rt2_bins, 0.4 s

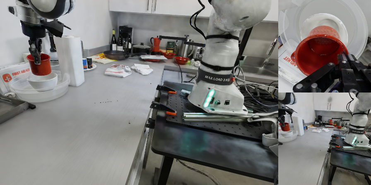R 743 87 193, 26 -6 -96, -57 80 -20, 5. Camera 179 567 373, 17 -87 -45, -97 -23 7

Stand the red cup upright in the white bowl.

0 129 128 102 128 128 128 254
